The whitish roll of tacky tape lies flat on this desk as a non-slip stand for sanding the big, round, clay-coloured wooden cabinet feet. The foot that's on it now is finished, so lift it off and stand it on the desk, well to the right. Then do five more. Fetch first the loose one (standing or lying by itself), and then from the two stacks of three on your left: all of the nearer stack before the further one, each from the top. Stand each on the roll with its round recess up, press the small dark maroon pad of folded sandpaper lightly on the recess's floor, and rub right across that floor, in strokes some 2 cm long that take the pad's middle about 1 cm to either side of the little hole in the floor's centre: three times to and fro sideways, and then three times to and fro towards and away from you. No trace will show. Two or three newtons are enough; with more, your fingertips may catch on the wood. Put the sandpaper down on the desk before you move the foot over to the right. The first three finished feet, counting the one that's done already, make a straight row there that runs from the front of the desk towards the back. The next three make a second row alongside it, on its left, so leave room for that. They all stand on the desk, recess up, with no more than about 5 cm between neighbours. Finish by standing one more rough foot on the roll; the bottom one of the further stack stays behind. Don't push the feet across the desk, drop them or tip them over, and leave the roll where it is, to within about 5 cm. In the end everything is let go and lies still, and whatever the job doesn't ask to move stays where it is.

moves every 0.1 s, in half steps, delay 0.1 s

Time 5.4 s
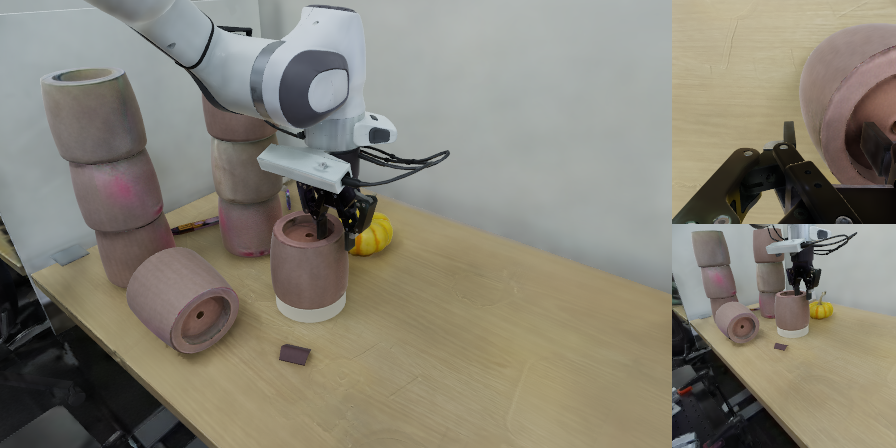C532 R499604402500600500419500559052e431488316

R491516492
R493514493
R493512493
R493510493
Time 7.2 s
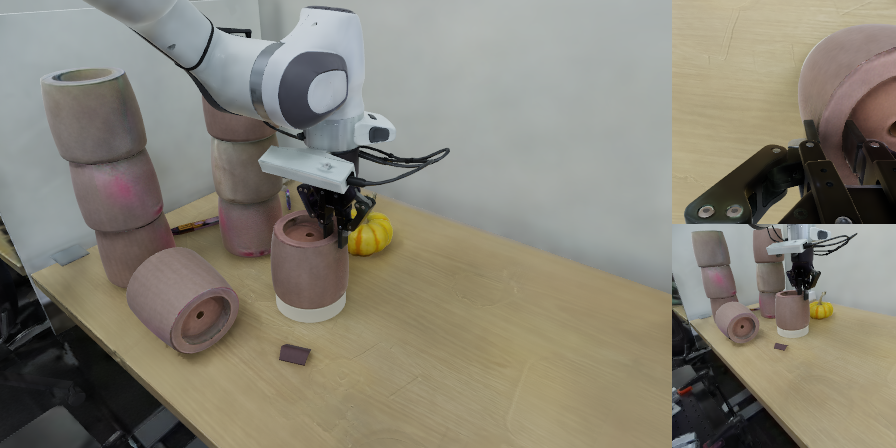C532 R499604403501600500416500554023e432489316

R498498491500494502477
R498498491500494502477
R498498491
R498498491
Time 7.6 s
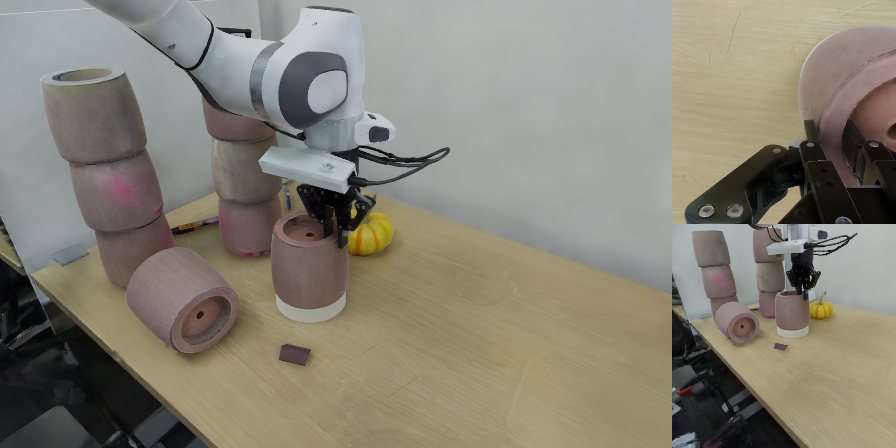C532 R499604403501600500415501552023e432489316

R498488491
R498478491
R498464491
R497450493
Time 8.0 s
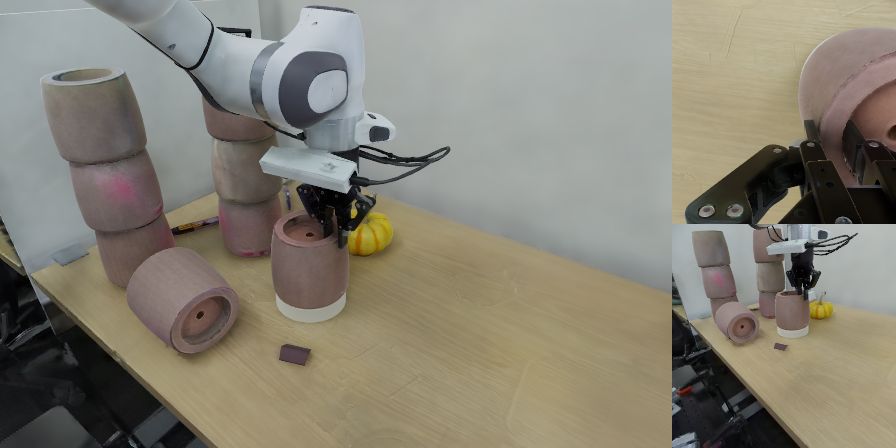C532 R499604403501600500414500551022e432489316

R497452495
R496452499
R497454505
R495454505
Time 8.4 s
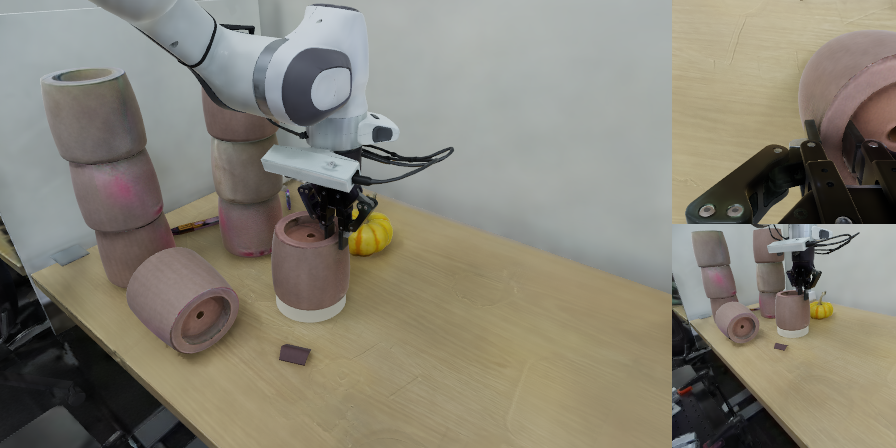C532 R499603401499600498414500552022e432488316

R495454507
R495454507
R495458505
R495470505
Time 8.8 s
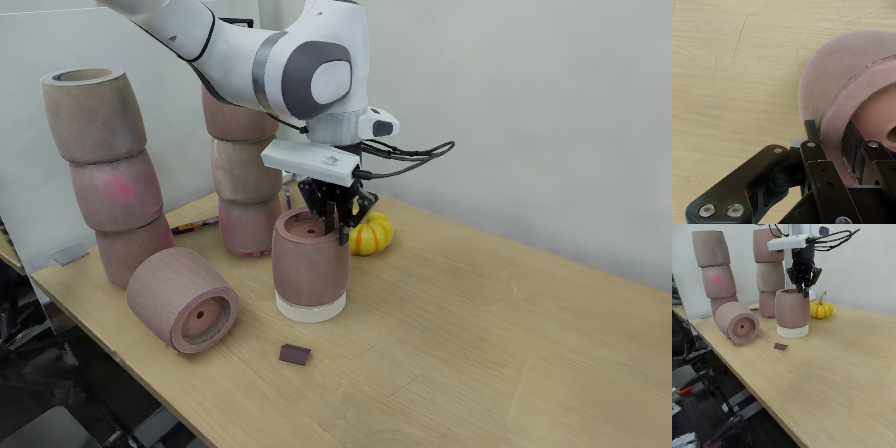C532 R499600401500600499414500552022e431488315

R493486503
R493502503
R495512503
R497514504
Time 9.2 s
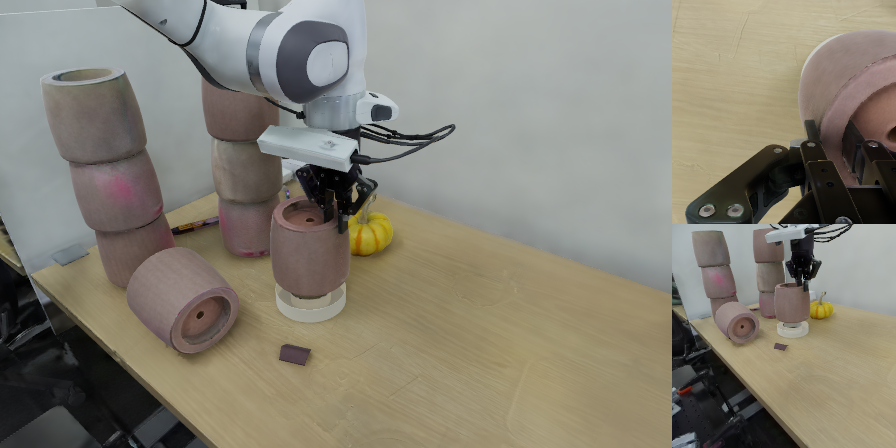C532 R499596402500600500414500551022e429487313

R500514502
R502512502
R503508505
R505506507
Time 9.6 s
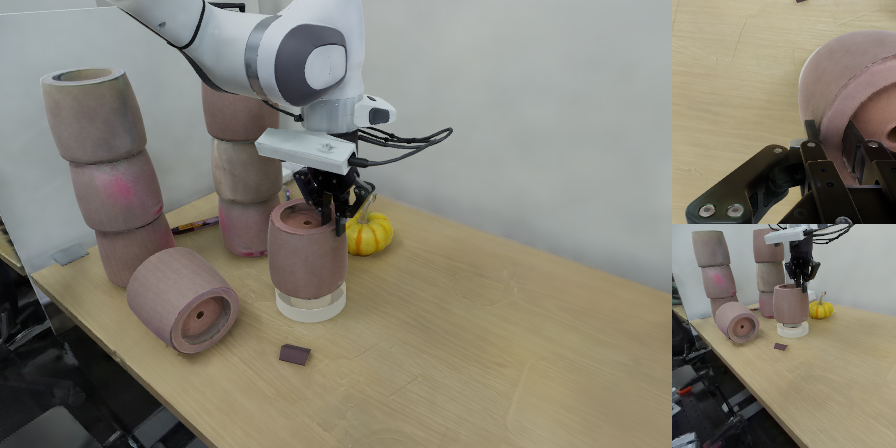C532 R498597401500600499414500551022e429487313

R505504507
R504502509
R504500509
R503498507
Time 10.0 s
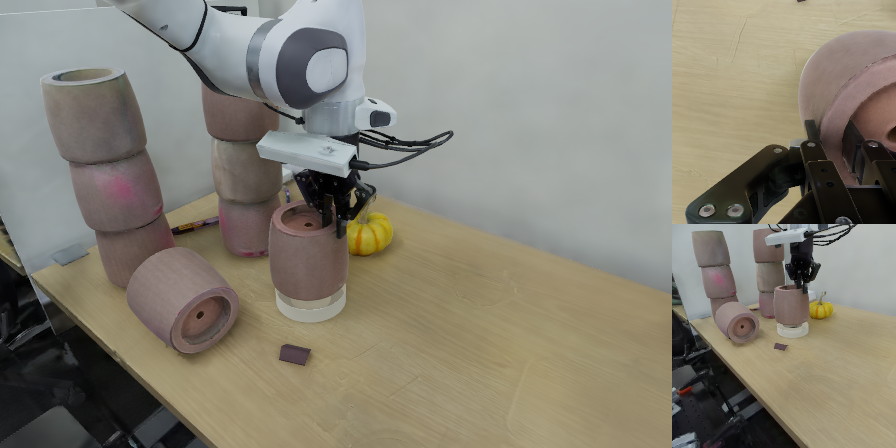C532 R498598401500600499414500551022e430487313

R501498504
R502498502
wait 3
R509500484
R519500467
R532500441
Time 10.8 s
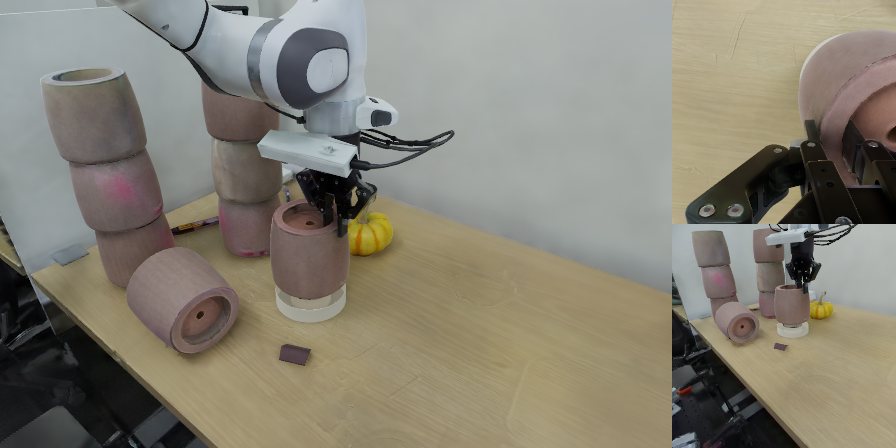C532 R499598401500600500415500552022e430487313

R538500420
R541500406500500502490
R537498397
R533494394500502500490
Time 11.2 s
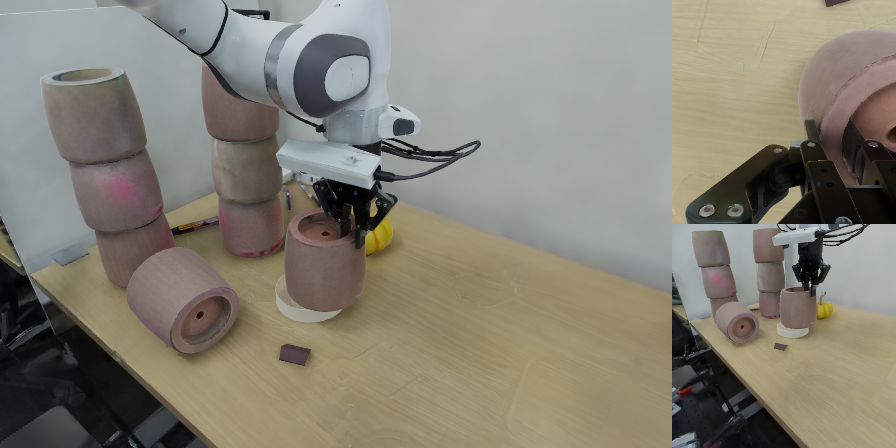C532 R507599393500600499415500552022e431487312

R527490395
R525488397
R523488396
R525488397
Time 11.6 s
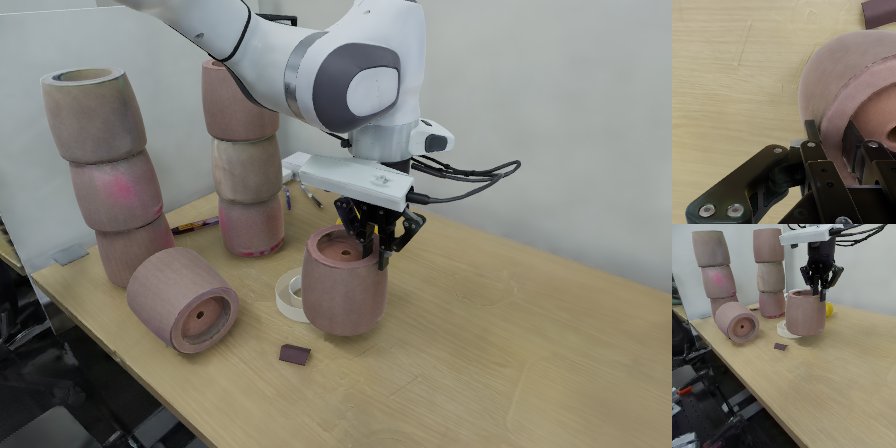C532 R514599380499600499416500554022e431486308

R525490395502500498490
R527490397
R527492397
R524492399
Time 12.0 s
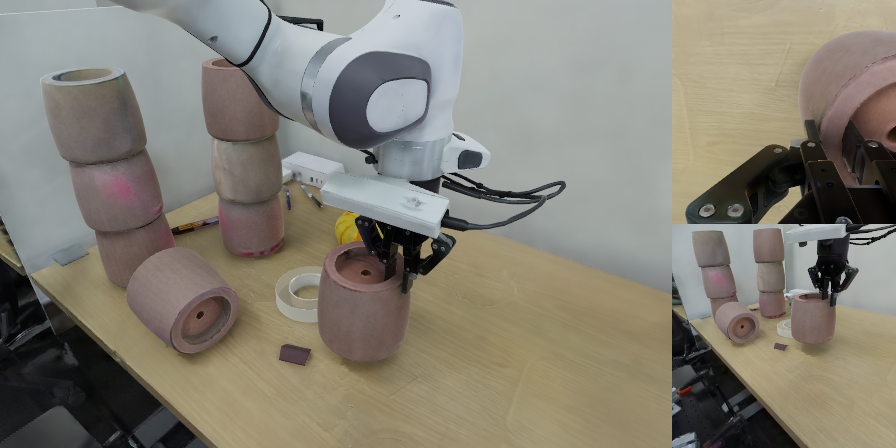C532 R521599367499600499416500555022e431485305

R524492401502500498490
R524490401
R523490403
R523490403
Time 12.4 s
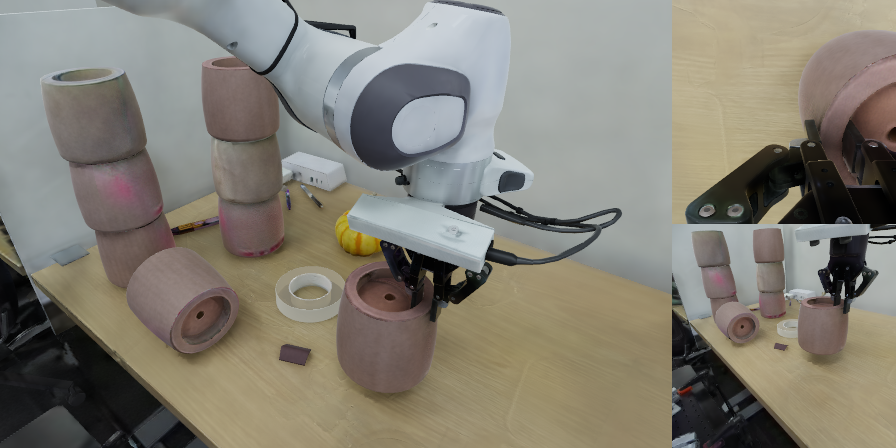C532 R528599354499600499417500556022e432485302

R523492405502500498490
R523492407
R523492407
R524492409502500500490
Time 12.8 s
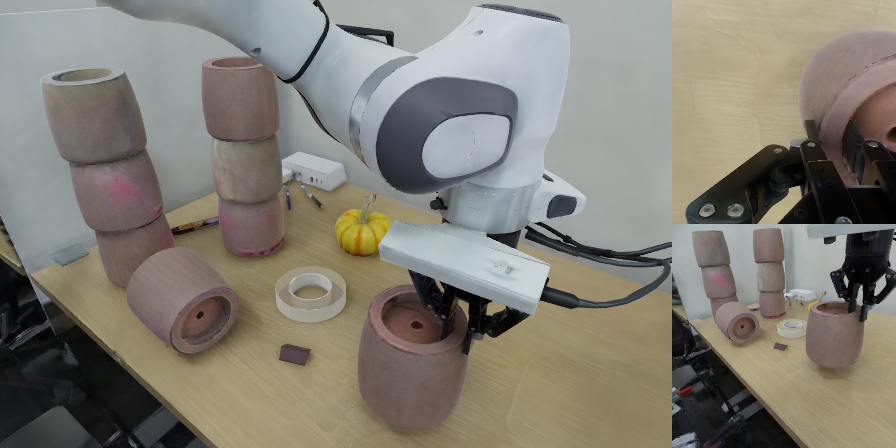C532 R535598340500600499417500556022e433485300

R526494409
R530494412
R534494413
R538496414500500500490
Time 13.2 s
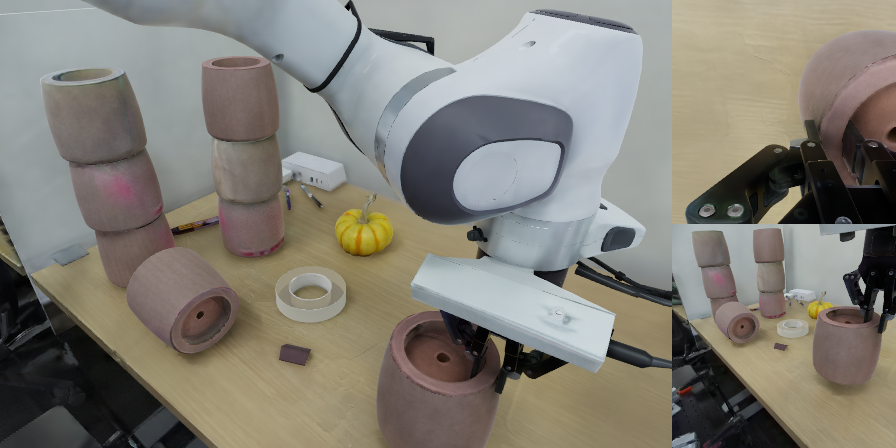C532 R540598327500600500418500557022e434485297

R541498414
R543502415
R545504415499502504490
R546504413
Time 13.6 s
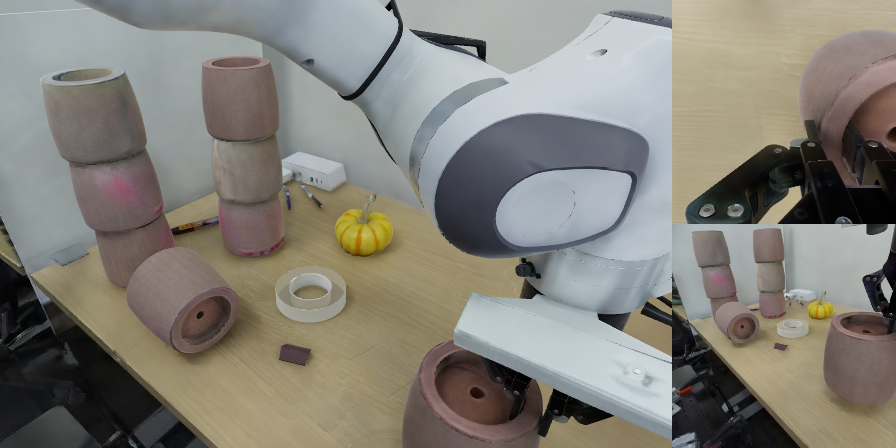C532 R547597315501600501418501558022e436485296

R546504413
R544506411
R542506412
R539512416497500505490
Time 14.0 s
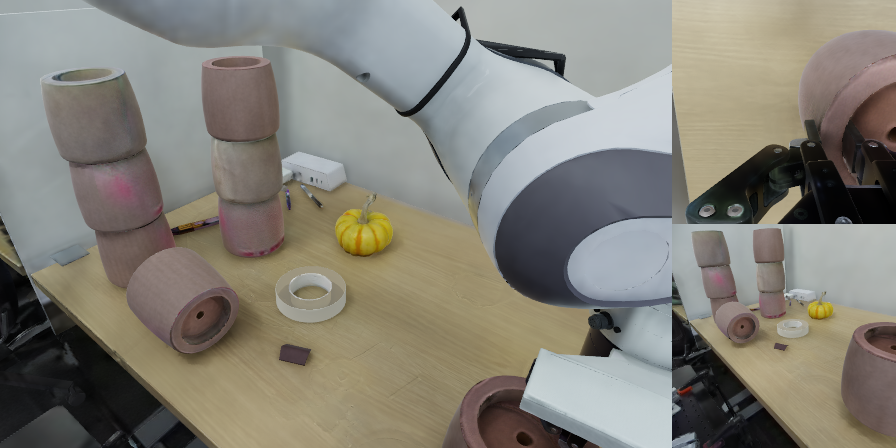C532 R554597302502600501419501559022e441487297

R536518420497500505490
R522516443499500506490
R515528456499500506490
R511534465499500506490
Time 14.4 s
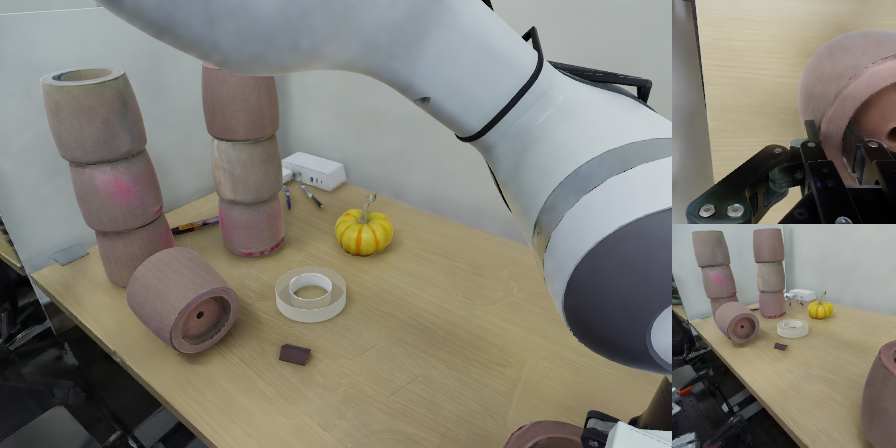C532 R560599291502600500420502559022e447490298

R505530475
R504534480
R501534486
R500532490
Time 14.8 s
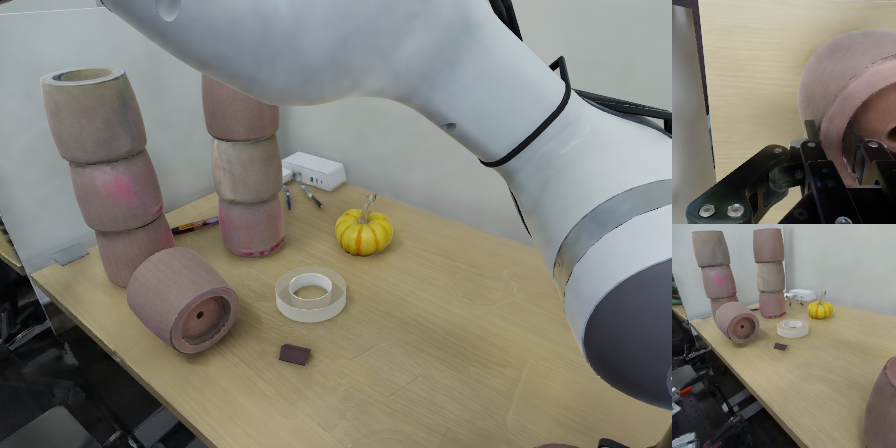C532 R561603288501600500420501560022e450491299

R498524491
R495522493
R495520493
R493522493
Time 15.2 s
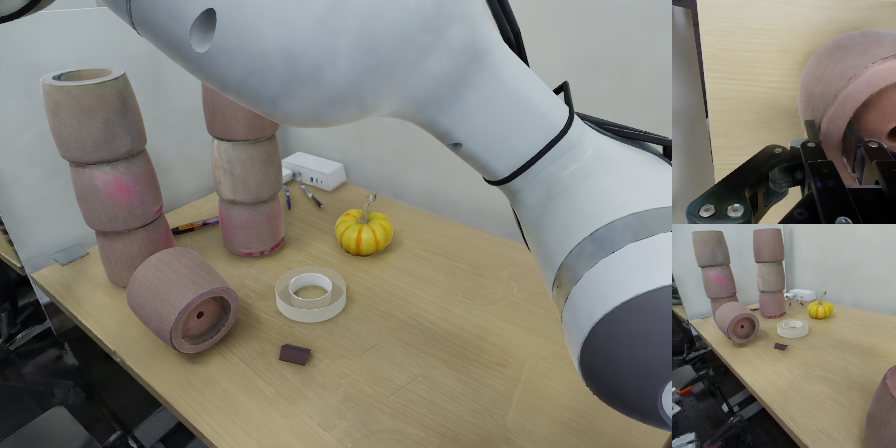C532 R562607288500600499420501560022e453493300

R493520493
R491522494
R491522494
R491518494
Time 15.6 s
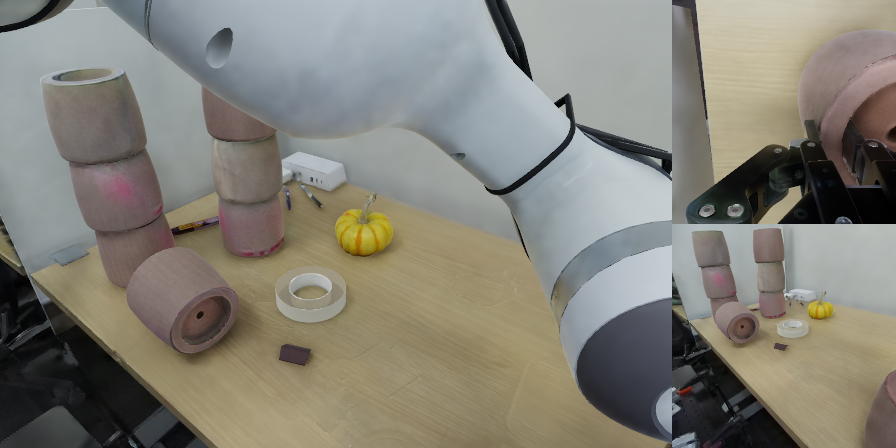C532 R563609288500600499420501560022e454493300

R489514494
R489508496
R489506496
R489504496
